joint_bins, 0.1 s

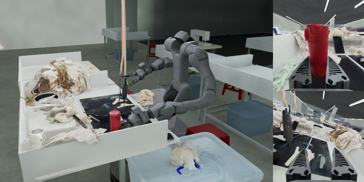R joints -155 6 5 -167 -21 -23 16, 364 -266 174, 93 -2 -36, 10 -94 32, 119. L joints 99 36 11 -107 -36 7 22, 631 309 47, 97 5 -24, 5 -100 0, 74. Camera 958 1626 803, -32 -88 -34, -94 34 0

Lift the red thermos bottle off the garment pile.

128 128 128 128 128 128 128 252 128 128 128 128 128 128 128 72
